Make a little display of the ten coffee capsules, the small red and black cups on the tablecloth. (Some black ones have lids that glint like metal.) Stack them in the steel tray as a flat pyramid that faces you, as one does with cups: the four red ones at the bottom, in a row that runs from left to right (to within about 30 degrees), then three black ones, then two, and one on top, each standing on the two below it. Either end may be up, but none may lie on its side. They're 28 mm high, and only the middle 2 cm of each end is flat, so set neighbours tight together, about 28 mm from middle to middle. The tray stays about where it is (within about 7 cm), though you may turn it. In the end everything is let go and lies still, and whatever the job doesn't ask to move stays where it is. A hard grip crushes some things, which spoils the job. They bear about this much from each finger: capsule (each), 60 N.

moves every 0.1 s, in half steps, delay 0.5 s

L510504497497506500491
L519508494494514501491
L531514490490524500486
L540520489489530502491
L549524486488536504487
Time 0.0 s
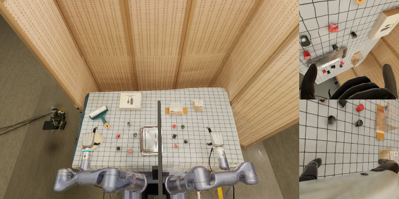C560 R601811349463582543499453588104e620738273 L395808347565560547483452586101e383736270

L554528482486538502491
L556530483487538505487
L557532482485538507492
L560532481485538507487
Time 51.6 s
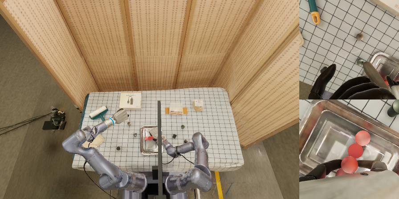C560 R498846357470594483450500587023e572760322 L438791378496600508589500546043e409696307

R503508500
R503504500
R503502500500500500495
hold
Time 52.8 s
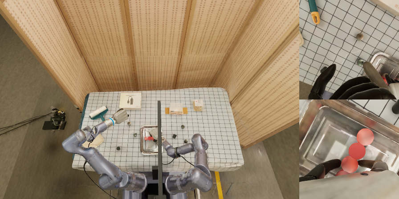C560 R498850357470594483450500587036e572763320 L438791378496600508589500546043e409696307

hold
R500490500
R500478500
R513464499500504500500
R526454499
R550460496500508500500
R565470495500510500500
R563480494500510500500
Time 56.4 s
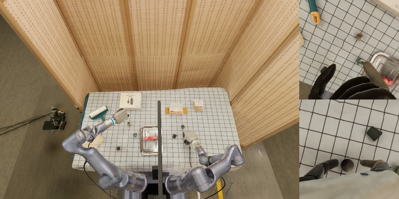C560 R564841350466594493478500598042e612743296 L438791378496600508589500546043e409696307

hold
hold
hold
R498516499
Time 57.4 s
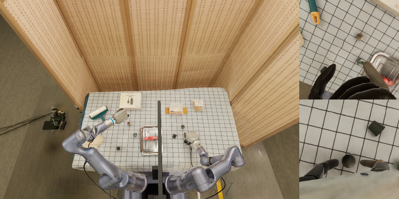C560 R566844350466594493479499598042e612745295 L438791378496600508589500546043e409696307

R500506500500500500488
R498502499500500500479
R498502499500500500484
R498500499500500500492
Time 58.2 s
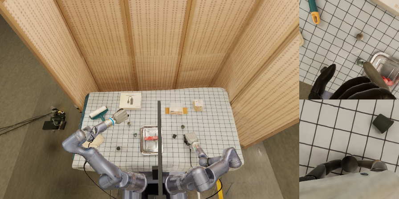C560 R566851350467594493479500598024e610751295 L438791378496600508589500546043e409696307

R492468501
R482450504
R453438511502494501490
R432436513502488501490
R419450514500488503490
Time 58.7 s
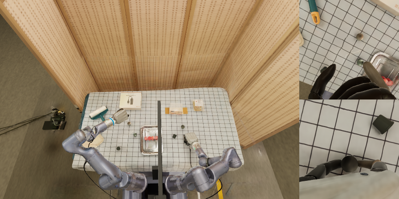C560 R566850350466594493479500598024e611750295 L438791378496600508589500546043e409696307

R425466513502490501490
R427476510502490501490
R454484506500494503490
R453488508500494503490
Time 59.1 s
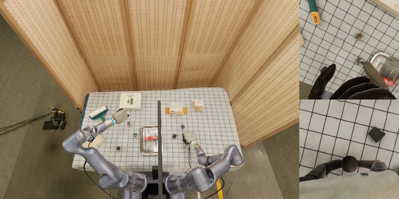C560 R560841350467594491476501597024e611745298 L438791378496600508589500546043e409696307

R440492509500492500490
R417486510502490501490
R449492506
R449494506499494502490
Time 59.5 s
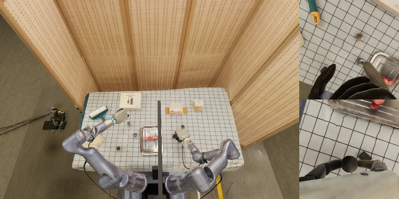C560 R546835352468594490469500595024e606743305 L438791378496600508589500546043e409696307

R440498509500492500490
R420494512502488501490
R453498508500494500490
R453498508502494501490
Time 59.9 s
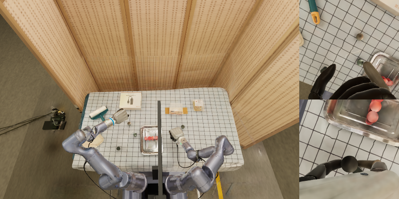C560 R535833353468594488465500594024e600745311 L438791378496600508589500546043e409696307

R443502508500494500490
R430500509502492501490
R450500509502494501490
R463502508500494500490
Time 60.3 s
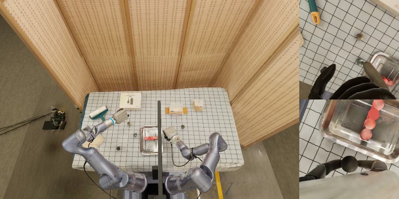C560 R524833354469594486459500591024e593747317 L438791378496600508589500546043e409696307

R467504506
R466504503500494500490
R473502503
R479500505
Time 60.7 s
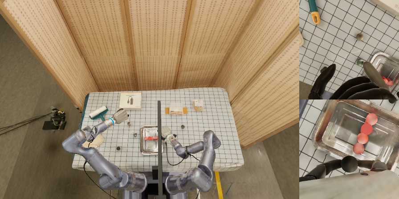C560 R513834355469594485456500590024e586749321 L438791378496600508589500546043e409696307

R480500503502498501490
R482502504
R482500504502496501490
R480500503
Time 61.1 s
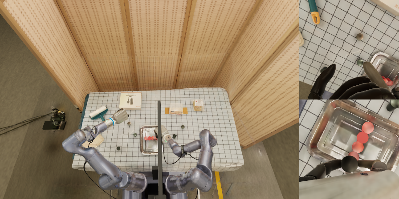C560 R507835356470594483453501588024e581750323 L438791378496600508589500546043e409696307

R485500504
R492498501
R496498502
hold
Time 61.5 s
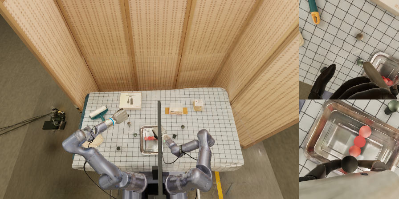C560 R504835356470594483452500588024e579751323 L438791378496600508589500546043e409696307

R497498500
hold
hold
hold
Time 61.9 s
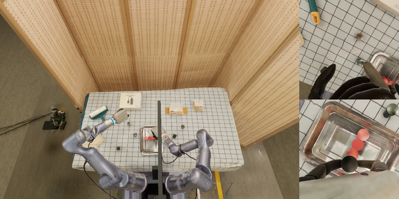C560 R502836357470594483451500587024e577751324 L438791378496600508589500546043e409696307

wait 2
R499512502
R499520502
R503522500
R504520498498500499506
R503518500
R501518498
R503514500
R504514498
R503514500
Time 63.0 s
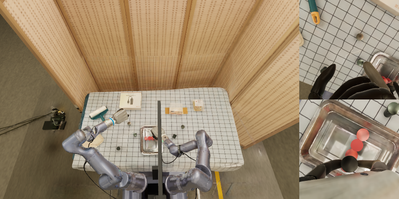C560 R501838357470594483450499587024e576753323 L438791378496600508589500546043e409696307

R502512497500500500514
R504506498
R503504500500500500496
R504502501500502500495
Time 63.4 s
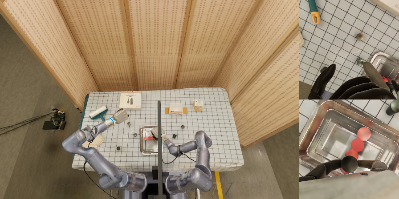C560 R501841357470594483450500587024e576755323 L438791378496600508589500546043e409696307

R503502500498502499504
R503502500497500500505
R500500500499500502522
R502500501500500500521
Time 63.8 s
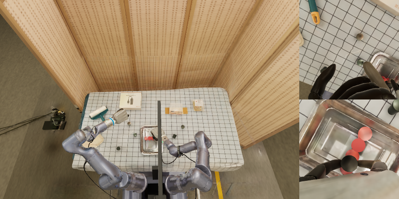C560 R501842357470594483450499587026e576756322 L438791378496600508589500546043e409696307

R502500501500502500512
hold
hold
hold
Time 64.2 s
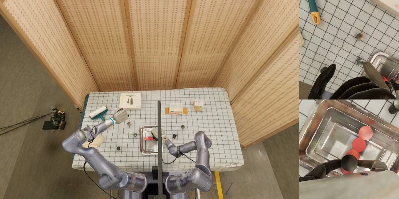C560 R501843357470594483450500587029e576756322 L438791378496600508589500546043e409696307

R500490500
R500478500
R517476510500506500500
R537480517500512500500
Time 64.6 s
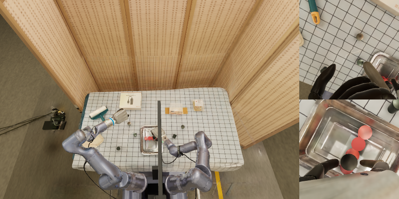C560 R502843357470594483451500587041e576756322 L438791378496600508589500546043e409696307

R559488524501520498500
R566490527500522500500
R555494522500518500500
R557496523500518500500
R561498524500520500500
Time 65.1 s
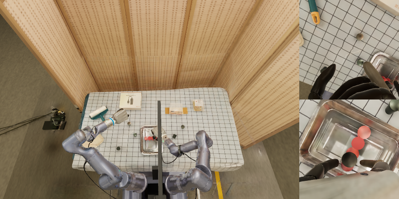C560 R504839358470594483453500588041e578754323 L438791378496600508589500546044e409696307

R571498528500522500500
R569498527500522500500
R571500528500522500500
R568500529500520500500
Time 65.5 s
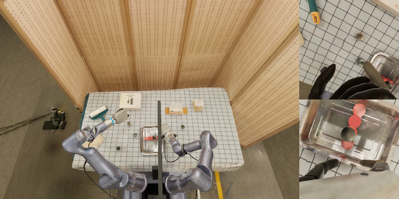C560 R515838363468594488464500593041e583752321 L438791378496600508589500546044e409696307

R568502529500520500500
R568502529500520500500
R567504526500520500500
R569506527501520498500
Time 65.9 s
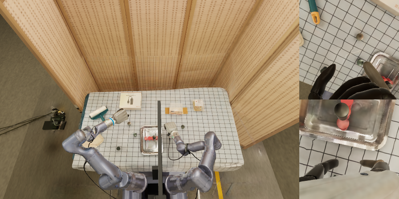C560 R528837368466594492478500598041e588750319 L438791378496600508589500546044e409696307

R566508525500518500500
R559506524500516500500
R542504517500512500500
R532506513500510500500
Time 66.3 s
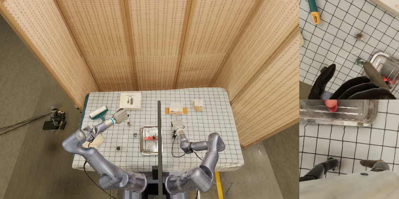C560 R541838373466594497492500600041e593749316 L438791378496600508589500546044e409696307

R529508511500510500500
R527508510500510500500
R521508508500508500500
R518508506
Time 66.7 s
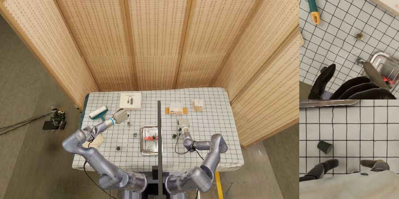C560 R553839378466594501503500600041e595748314 L438791378496600508589500546044e409696307

R515506503499504502500
R514506505499504502500
R515504506500506500500
R515504506
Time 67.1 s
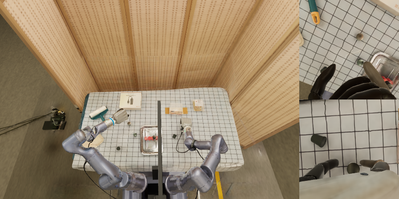C560 R558840380466594503509500600041e596749314 L438791378496600508589500546044e409696307

R510504503
R506502502
hold
hold
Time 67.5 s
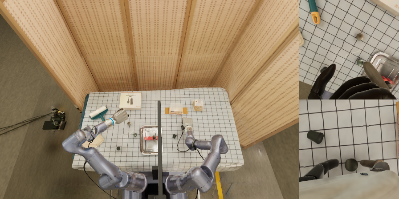C560 R561841381466594504512500599041e596749313 L438791378496600508589500546044e409696307

hold
R503516500
R503532500
R501540496
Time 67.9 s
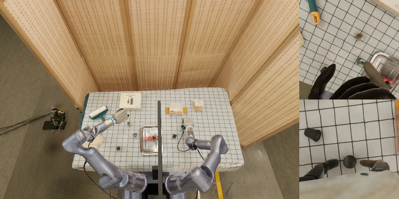C560 R562842382466594504514500599041e596750313 L438791378496600508589500546044e409696307

R500536497
R500528497500500500494
R500522497500502500494
R500512497500500500487
R501504498500500500489
R503502500500500500478
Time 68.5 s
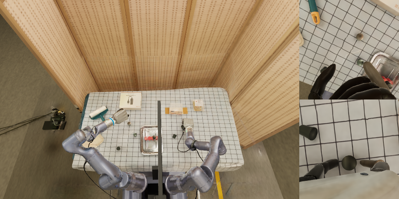C560 R563847382466594505514500599041e595754313 L438791378496600508589500546044e409696307

R503502500500500500484
R503500500500500500492
R501500498500500500492
R500500500500500500492
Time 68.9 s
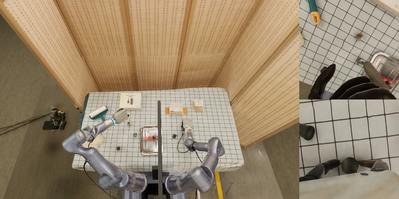C560 R562851382466594505514500599033e594757312 L438791378496600508589500546044e409696307

R498494499
R500488500
R494466498
R487448498501498498490
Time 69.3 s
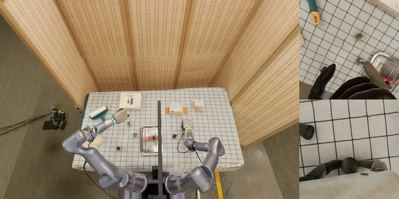C560 R563851382466594505514500599024e594757312 L438791378496600508589500546044e409696307

R463430493500488500490
R447424485500482500490
R435438481502480501490
R435458478502482501490
R435466478500482500490
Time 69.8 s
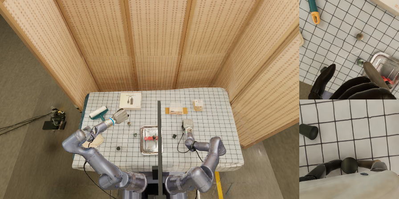C560 R562847381466594505514500599024e595754312 L438791378496600508589500546044e409696307

R461478489500490500490
R459484488502490501490
R447486482501486498490
R425482474500480500490
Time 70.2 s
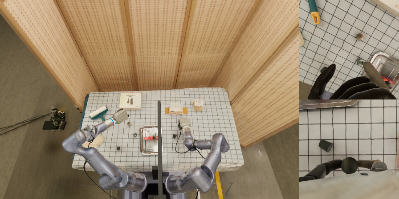C560 R552834377466594501502500600024e596745315 L438791378496600508589500546044e409696307

R454488485500488500490
R456494486500488500490
R442496481500484500490
R425496471499480502490
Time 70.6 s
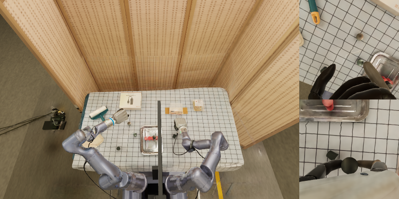C560 R542830374466594498493500600024e594743317 L438791378496600508589500546044e409696307

R454496482500488500490
R453500484500488500490
R442504481501486498490
R428504473500482500490
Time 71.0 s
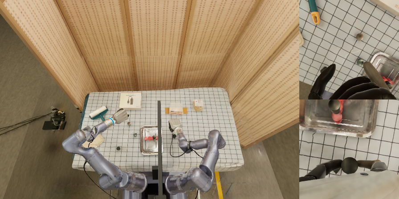C560 R532828370467594494483500599024e591743319 L438791378496600508589500546044e409696307

R457502484502488501490
R458506487502488501490
R446512483500486500490
R434512475500482500490
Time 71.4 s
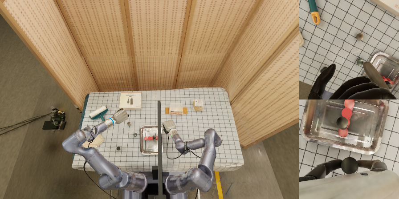C560 R521828366467594491473500596024e586744322 L438791378496600508589500546044e409696307

R454508482500488500490
R466512488500490500490
R470514491501492498490
R471512489501492498490e475506507
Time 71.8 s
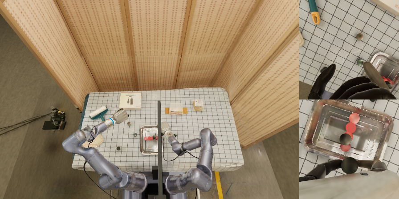C560 R510830362468594488464500593024e581747324 L438791378496600508589500546044e409696307

R476508493500492500490
R482508497
R483508496500496500490
R485506494
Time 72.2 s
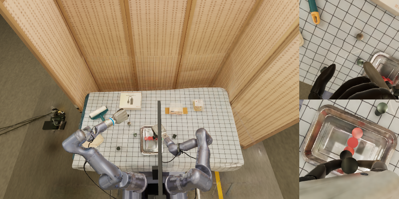C560 R502832359469594485457500590024e575749325 L438791378496600508589500546044e409696307

R486504495500496500490
R485506497500494500490
R487504498
R494502498
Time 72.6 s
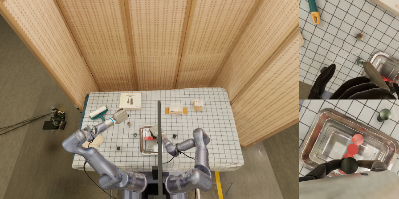C560 R497834357470594484453500588024e572750326 L438791378496600508589500546044e409696307

hold
hold
hold
R497512500
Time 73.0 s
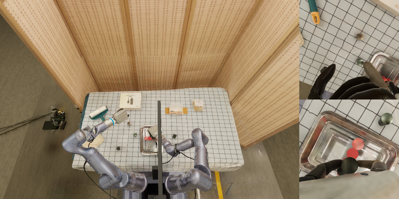C560 R495835357470594483451501587024e570751326 L438791378496600508589500546044e409696307

R497522500
R500522497
R501518498500500500506
R500516500
R500516500
R500512500
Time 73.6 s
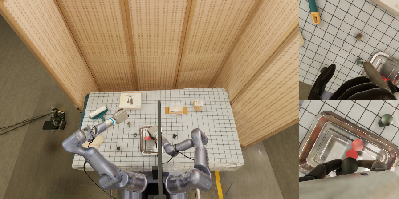C560 R494837357470594483450500587024e570752326 L438791378496600508589500546044e409696307

R500512500
R500512500
R501510498500500500514
R501506498
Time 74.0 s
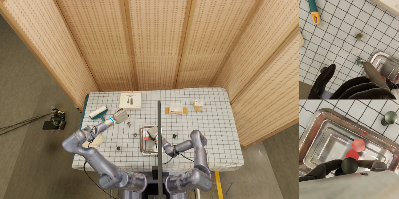C560 R494840356470594483450500587024e569755325 L438791378496600508589500546044e409696307

hold
R500500500500500500495
hold
R500500500500500500504
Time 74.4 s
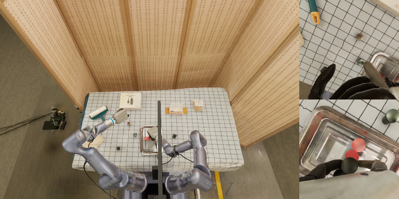C560 R494842357470594483450500587024e569757324 L438791378496600508589500546044e409696307

R500500500500500500524
R500500500500500500520
R500500500500500500512
R500500500500500500505
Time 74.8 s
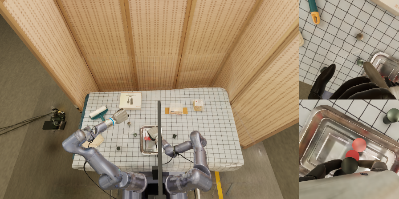C560 R494843356470594483450500587026e569757324 L438791378496600508589500546044e409696307

hold
hold
R500490500
R500478500
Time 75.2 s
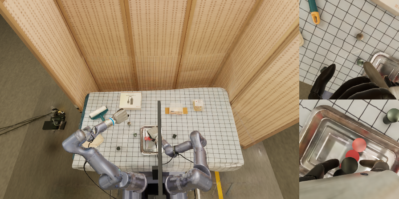C560 R494843356470594483450500587040e569757324 L438791378496600508589500546044e409696307

R510470503503496495500
R524470505506492492500
R544474507510486485500
R559478507514482480500
R567486509515478479500
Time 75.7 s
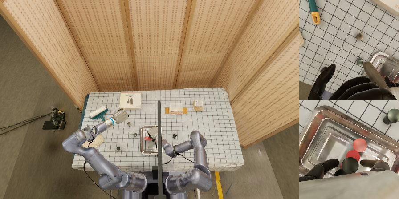C560 R494842356470594482450500587041e569756324 L438791378496600508589500546044e409696307

R573492508517478480500
R551496504510486485500
R549498503511486488500
R560498506516480484500
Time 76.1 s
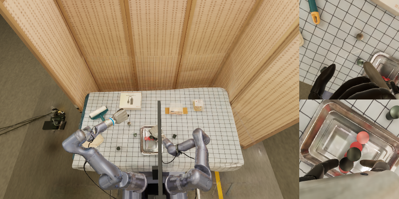C560 R500836357479597486444500583041e573750326 L438791378496600508589500546044e409696307

R555502505512486486500
R551504504511486488500
R560506506515482486500
R557508506512486486500
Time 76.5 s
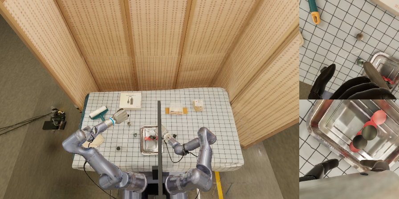C560 R512835358492599493434499575041e580743325 L438791378496600508589500546044e409696307

R551510504514486488500
R550510506515484489500
R554514507514488490500
R533506506509492494500
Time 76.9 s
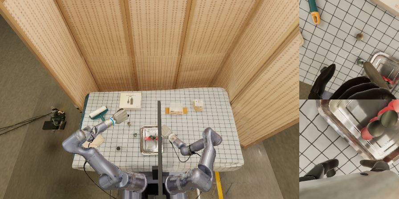C560 R523835359501600503425499567041e586741322 L438791378496600508589500546044e409696307

R525510503506494495500
R521512505508494496500
R523514502506494495500
R516510502505494496500
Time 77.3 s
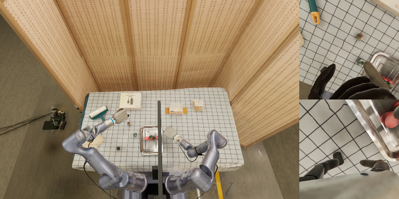C560 R534837360509599513419500558041e592741319 L438791378496600508589500546044e409696307

R515508503505496496500
R513508502504496498500
R512508501504496498500
R512508504507496497500
